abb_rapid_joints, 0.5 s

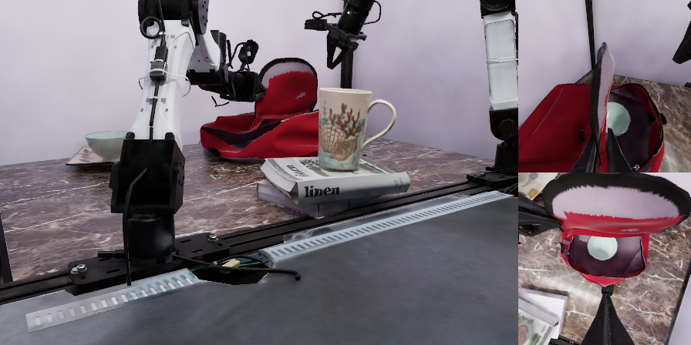R joints 36 100 106 -68 7 10, 360 -189 244, 43 15 -89, 36 -93 1, 0. L joints -36 127 92 20 33 8, 453 -37 176, 34 -91 -23, -93 -35 2, 13. Camera -552 563 269, 83 -49 -25, -51 -86 -1
T_ROB_R: MoveAbsJ [36.5,100.1,105.7,-68.4,7.1,10.2], vmax, fine, tool0;
T_ROB_R: g_MoveTo 0.0;
T_ROB_L: MoveAbsJ [-35.9,127.2,91.8,19.7,32.6,7.8], vmax, fine, tool0;
T_ROB_L: g_MoveTo 13.4;

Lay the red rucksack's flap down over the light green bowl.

T_ROB_R: MoveAbsJ [36.8,99.7,105.7,-68.2,7.5,12.6], vmax, fine, tool0;
T_ROB_L: MoveAbsJ [-35.8,127.3,92.1,20.0,32.9,7.9], vmax, fine, tool0;
T_ROB_L: g_MoveTo 13.2;
